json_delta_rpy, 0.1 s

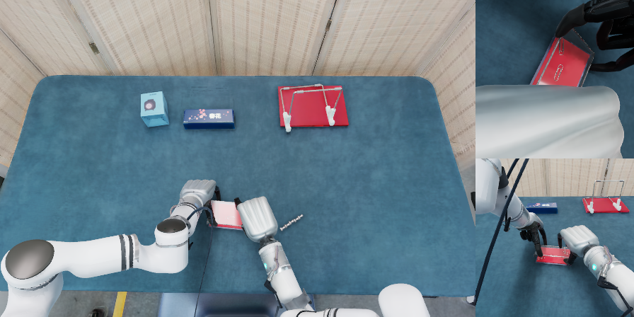R 385 -25 31, 10 53 -84, 89 33 31, 40, tips -17 92 118, -35 130 137, -34 87 88, -48 86 75, -63 84 62. L 400 45 31, -41 -49 -76, 90 -8 -44, 79, tips 12 85 128, 28 153 138, 35 91 91, 42 91 65, 60 93 55. Camera 216 -22 867, 38 1 -92, 0 -100 -1

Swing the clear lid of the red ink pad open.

{"right": {"position": {"x": -0.1, "y": 0.4, "z": 0.4}, "rotation": {"roll": 0.2, "pitch": 0.2, "yaw": 0.0}, "grip": 0.37}, "left": {"position": {"x": 0.6, "y": 1.9, "z": 1.7}, "rotation": {"roll": 0.1, "pitch": 0.0, "yaw": 0.2}, "grip": 0.87, "thumb": {"thumb_x": 0.1, "thumb_y": -1.3, "thumb_z": 0.7}, "index": {"index_x": -0.2, "index_y": 1.6, "index_z": -0.2}}}
